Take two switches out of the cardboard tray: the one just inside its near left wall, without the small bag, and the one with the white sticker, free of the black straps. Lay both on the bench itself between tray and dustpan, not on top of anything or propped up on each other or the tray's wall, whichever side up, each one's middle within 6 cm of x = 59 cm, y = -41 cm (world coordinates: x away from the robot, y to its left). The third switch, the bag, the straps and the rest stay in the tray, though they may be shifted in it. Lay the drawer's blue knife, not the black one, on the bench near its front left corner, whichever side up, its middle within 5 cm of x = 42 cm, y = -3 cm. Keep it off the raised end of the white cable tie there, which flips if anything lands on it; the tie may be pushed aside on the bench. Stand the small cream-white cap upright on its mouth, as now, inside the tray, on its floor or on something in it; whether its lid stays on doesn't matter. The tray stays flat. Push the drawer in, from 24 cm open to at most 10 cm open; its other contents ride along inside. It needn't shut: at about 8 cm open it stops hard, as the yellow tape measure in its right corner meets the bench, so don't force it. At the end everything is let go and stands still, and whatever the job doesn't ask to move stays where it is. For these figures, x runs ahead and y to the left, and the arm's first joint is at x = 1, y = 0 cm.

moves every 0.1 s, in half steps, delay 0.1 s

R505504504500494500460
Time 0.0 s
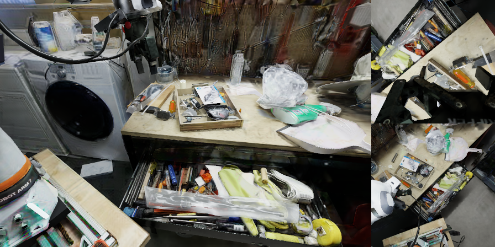C537 R469559393516596479438527574087e387458318

R509508509500490503460
R519516518502478504460
R530524527503466507460
R540532537504458508466
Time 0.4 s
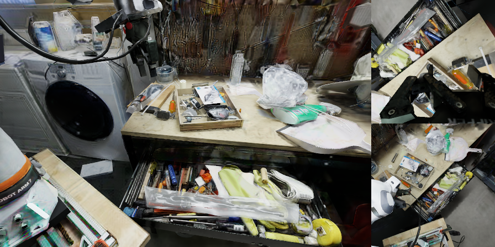C537 R470561395516597480432526568054e389458319

R545536540506454509476
R547538544505450511486
R546538546506450512500
R545538547506450512500
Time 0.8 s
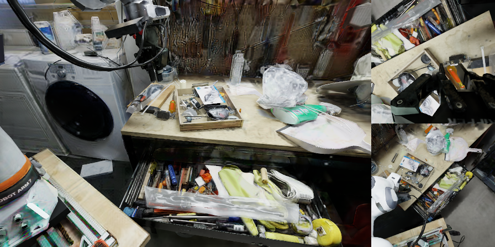C537 R476566400516597484416522550030e394458324

R546538548506450512500
R546538548506448512500
R546538548507448510500
R546536548507448510500
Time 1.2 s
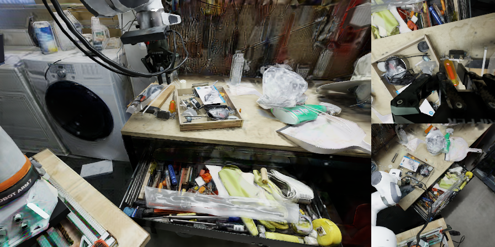C537 R482571405513599490405515527030e401459330

R546536548507450510500
R546536548507450510500
R548536550507450510500
R548538550507448510500
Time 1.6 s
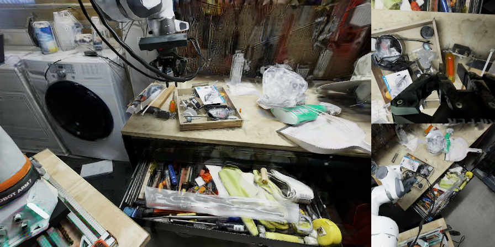C537 R488576411509599494400509503030e407462336

R551538549507448510500
R550538546507450510500
R550540544507450510500
R543544536507460507500
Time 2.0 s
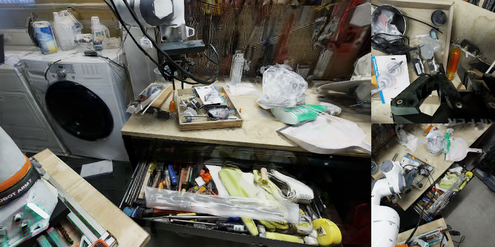C537 R493582417504600497403503477030e413465342

R535546530506472505500
R527542524506480502500
R521536522507486500500
R516524519507490500500
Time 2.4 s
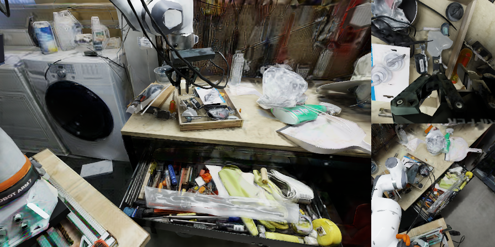C537 R497589419501600498406501466030e418468347

R512518514507494500500
R509516511506496499500
R509516509506498499500
R507518510506498499500
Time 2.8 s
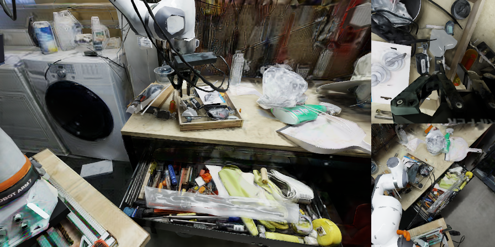C537 R498591420501600498407500464030e420470349

R509520509506498499500
R509514509506498499500
R507508507507498497500
R507502507507498497500
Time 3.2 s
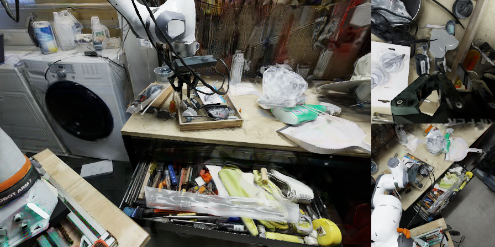C537 R498594420501600498407500464030e421471350

R505500506507498497500
R505500506506498499500
R504500505506498499500
R502500504
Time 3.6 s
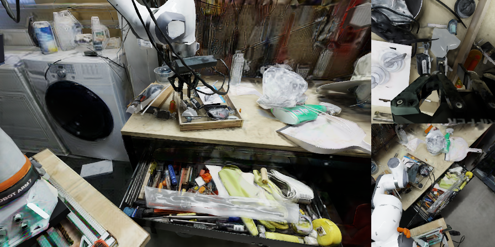C537 R499594421501600499407501463030e422471350

hold
hold
R497502498
R497502498
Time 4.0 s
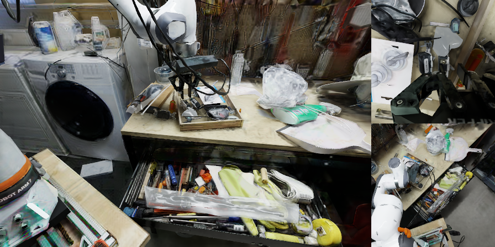C537 R499594422501600501407502463030e422471350

R497502498
hold
hold
hold
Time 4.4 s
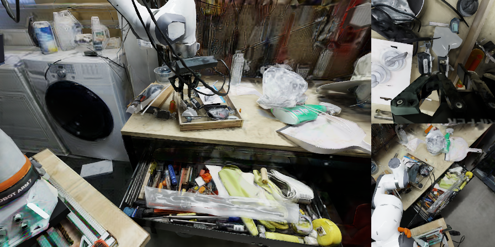C537 R499594421501600501407502463030e422471350

hold
R503508500
R506518499500498500500
R506526499
R507534500
R506536502
R505534504
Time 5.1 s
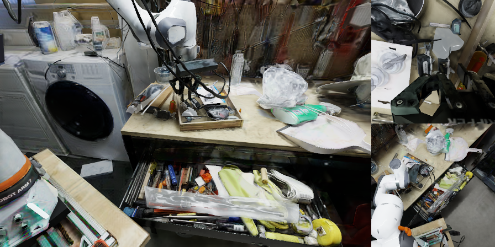C537 R499598421501600501407502462030e423472351

R503524502
R502522504
R503520502
R503520502
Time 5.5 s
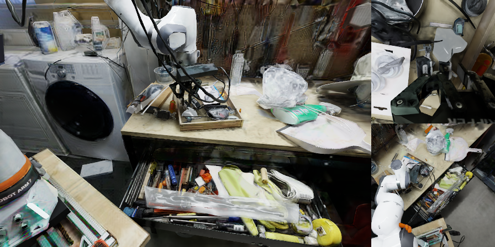C537 R499601421501600501408502462030e424473352

R503520502
R503522502
R500524503
R500522503
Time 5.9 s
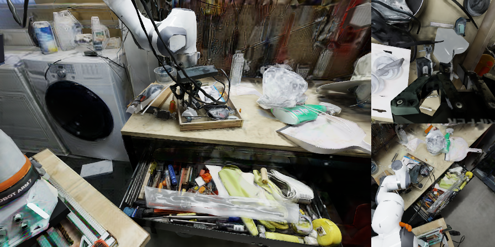C537 R500603421502600501408502462030e425474353

R502516501
R502508501
R502504501
hold
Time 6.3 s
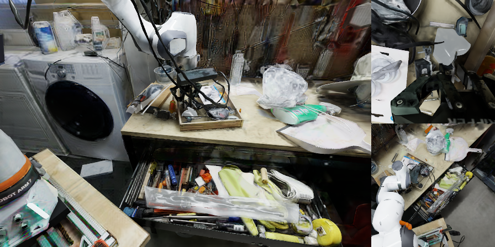C537 R499605421501600501408501462030e426474353

hold
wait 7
R503498502500498500469
R503498502500498500469
R502498501500498500472
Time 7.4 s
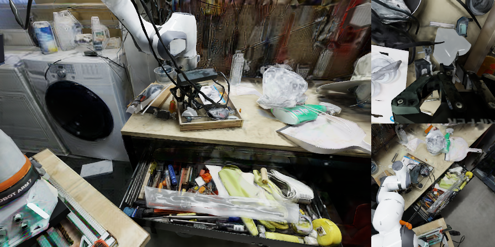C537 R500605422502600501408502461022e426475353

R496502499499500502478
R496500499499500502478
R496500499499500502478
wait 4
R496486499
R497470500
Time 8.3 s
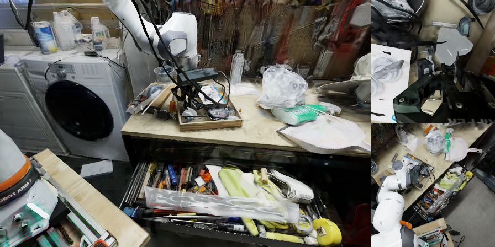C537 R500605422502600501408502461022e426474353

R498436499
R498402499
R499396494
R499402492
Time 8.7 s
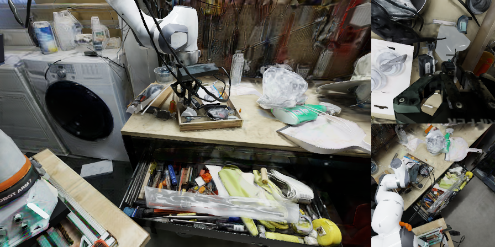C537 R500597423500600501408501461022e424473352

R498432489
R499462487
R499480487
R501488488
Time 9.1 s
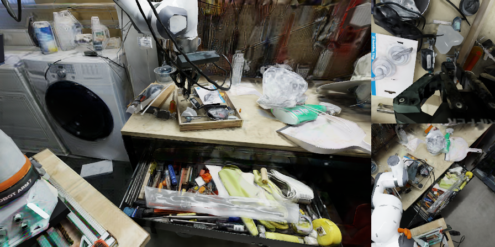C537 R500590423501600501408501461022e422470349

R501490488
R500490490
R500490490
R499490492
R497492493
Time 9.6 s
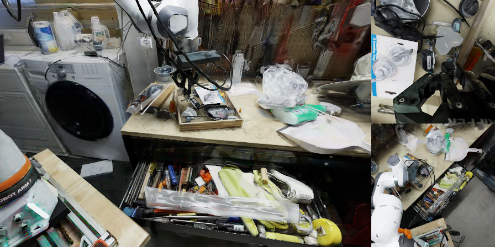C537 R500589422501600501408501461022e421470349

R497496493
R496500495
R498502496
hold
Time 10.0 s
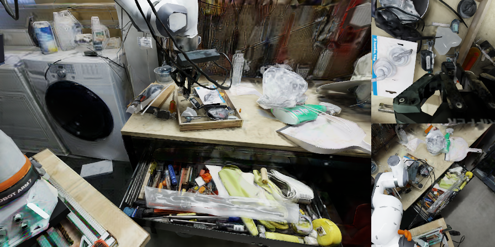C537 R499589422501600501408501461022e421470348

hold
hold
R504500501
R503500502
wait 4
R515500493501494498490
R523500485501488498490
R546502467501478498490
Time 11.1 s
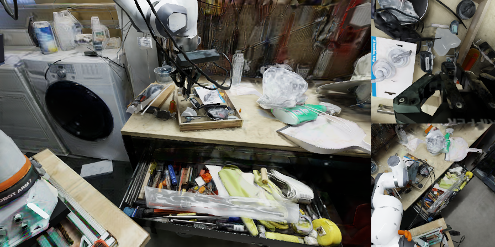C537 R500589421501600500408501460022e421469347

R567502452503468500490
R566502454503468500490
R571504453503466500490
R573506457503464500490
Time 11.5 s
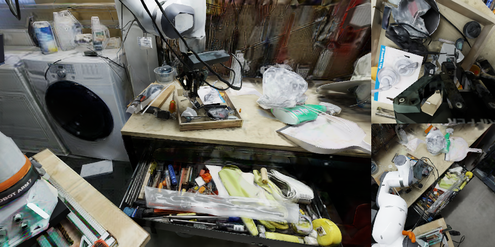C537 R508588412502600500414501448022e423470345

R571510463502464501490
R577512459503462502490
R580514457503460502490
R577514459502462504490
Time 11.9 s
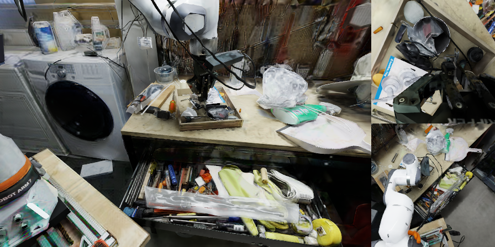C537 R518588403503600500425502434022e426471344

R577514459502462504490
R577514459504460505490
R571514463503462507490
R573512461503462507490
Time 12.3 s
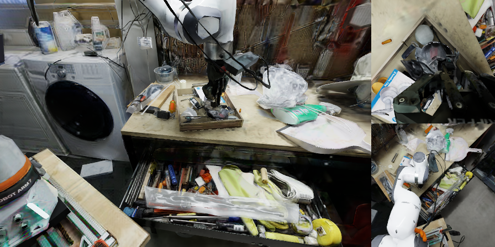C537 R529589395504600500438503422022e431473342

R574512460503460507490
R570512464504462508490
R571516463504460508490
R574518462504458508490
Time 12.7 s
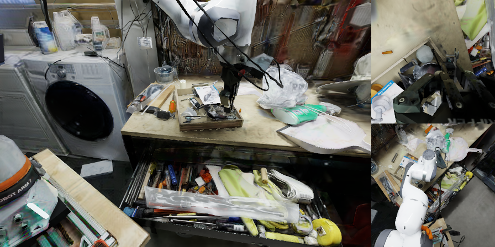C537 R539589386504600500453502412022e437476341

R568518468504462508490
R560534475505468506490
R550548482505472506490
R534548495505478506490
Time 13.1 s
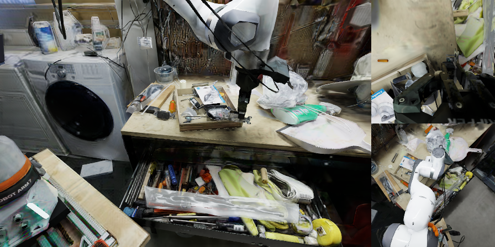C537 R548591378503600500467501405022e442480339

R524552505505486506490
R516552512505490506490
R512550514505494504490
R511540515505494504490
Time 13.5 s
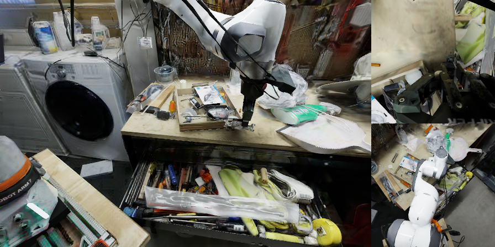C537 R550597377501600500471500404022e446483339

R512536514506496502490
R513532512507496500490
R513532512507496500490
R513528512507496500490
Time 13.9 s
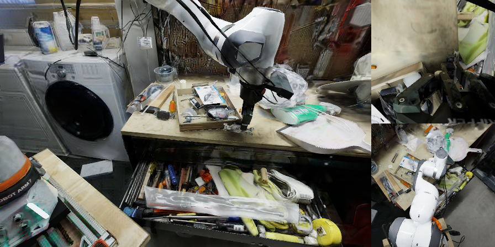C537 R550600377500600500472500404022e447485340

R512528511507496500490
R511530513506496499490e523520489
R511532513506496499490e523520489
R510528510504496501490
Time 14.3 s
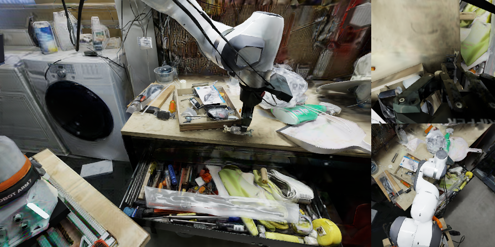C537 R550603378500600501473501404022e448485339

R511524505
R511518505
R511514508
R511514508
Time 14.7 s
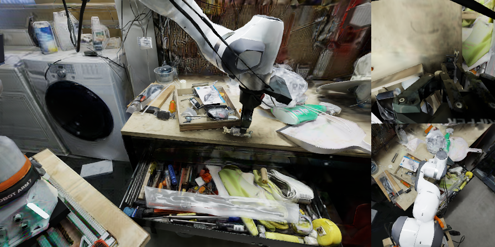C537 R550604378500600501473501404022e449486338

R511514508503498500517
R511514505503498500517
R509510504503498500517
R506506502503498500510
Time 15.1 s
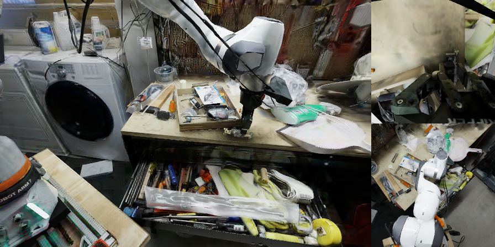C537 R551605379500600502473502404038e450487338

hold
hold
hold
R496498502
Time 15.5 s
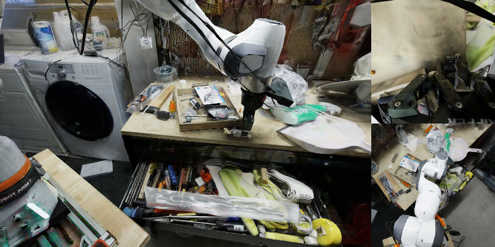C537 R552606379500600503474503404039e451488338

hold
hold
hold
hold
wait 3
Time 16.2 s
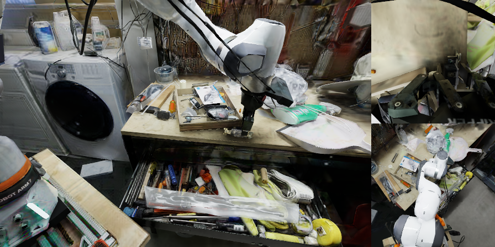C537 R551606379500600503474503404039e451488338

hold
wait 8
R497484498501506498500
R500466497502512497500
R493434503505524494500
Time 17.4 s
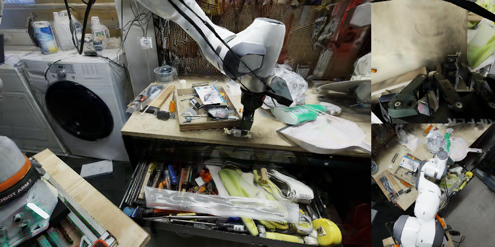C537 R551604379501600504473504404039e449486338

R487408508509536491500
R464416526510540490500
R442436542510542490500
R433462548509538491500
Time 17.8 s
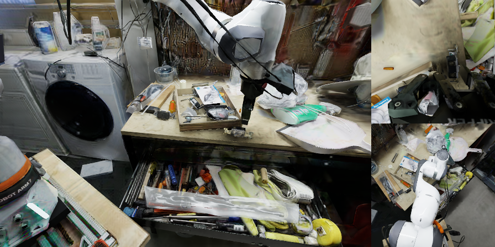C537 R550592382507599509458511410039e443480337

R425484556507536493500
R423494558507534493500
R422498560507534493500
R441498544506528495500
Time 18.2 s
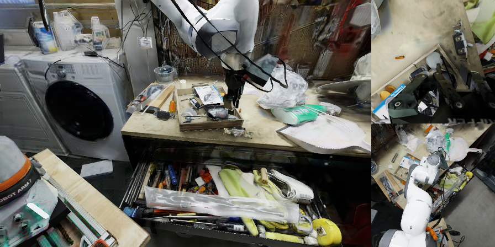C537 R539590392512599512445517418039e435474338

R441496544507528493500
R442494547507530493500
R435494556509532491500
R446494547506526495500
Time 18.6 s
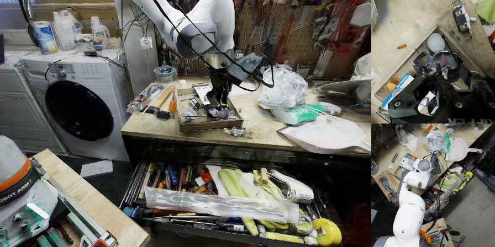C537 R530590399517597515435522427039e429471339

R446492547505526494500
R446492547506528492500
R440492555507532490500
R452494546506526492500
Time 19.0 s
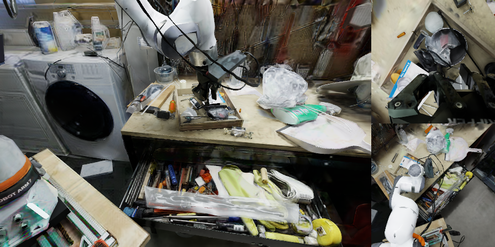C537 R521590407522596516427527437039e424468340

R448494548506526492500
R449492550506528492500
R445492556507530490500
R455492549506524492500
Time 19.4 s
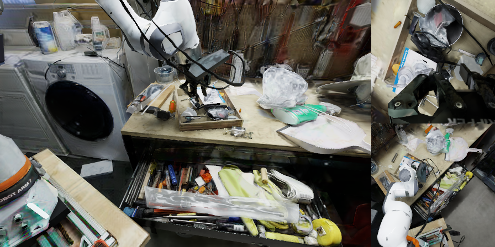C537 R512590415527595516421532448039e420467342

R466504544505522494500
R479512539505520494500
R489518536505518494500
R493520534505516494500
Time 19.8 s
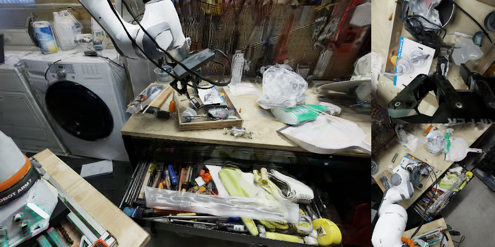C537 R505590420531594517417535457039e417466343

R499520532504514495500
R508524526501510496500
R516524522500506497500
R522524521
